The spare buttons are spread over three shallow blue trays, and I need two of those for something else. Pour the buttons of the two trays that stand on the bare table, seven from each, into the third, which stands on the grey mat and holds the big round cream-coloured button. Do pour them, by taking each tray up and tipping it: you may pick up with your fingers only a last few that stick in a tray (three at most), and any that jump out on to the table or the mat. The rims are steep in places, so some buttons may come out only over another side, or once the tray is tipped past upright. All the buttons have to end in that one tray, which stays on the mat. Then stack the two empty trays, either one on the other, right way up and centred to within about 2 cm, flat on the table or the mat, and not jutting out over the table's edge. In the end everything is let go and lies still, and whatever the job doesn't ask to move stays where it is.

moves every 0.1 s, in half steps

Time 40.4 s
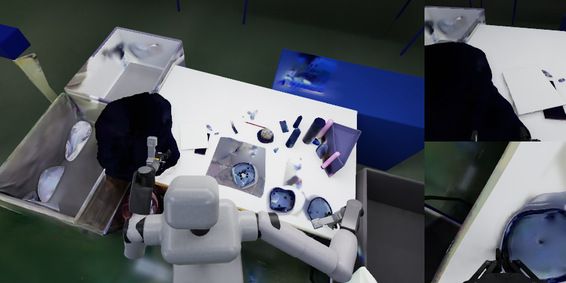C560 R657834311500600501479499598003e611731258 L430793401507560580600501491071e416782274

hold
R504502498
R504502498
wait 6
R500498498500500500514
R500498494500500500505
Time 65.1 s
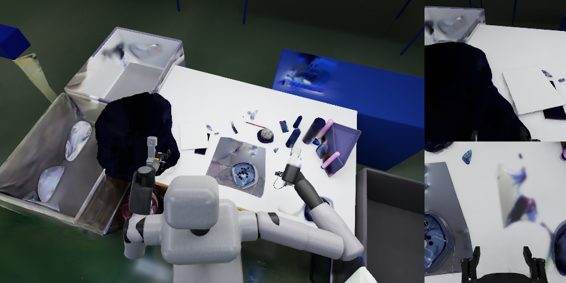C560 R599797363519594528590495457070e617722271 L430793401507560580600501491071e416782274

hold
hold
hold
hold
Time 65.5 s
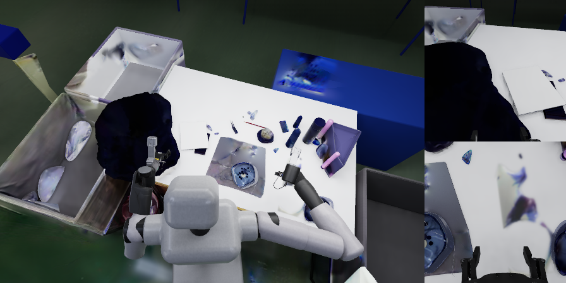C560 R599797363519594528590495457070e617722271 L430793401507560580600501491071e416782274

done
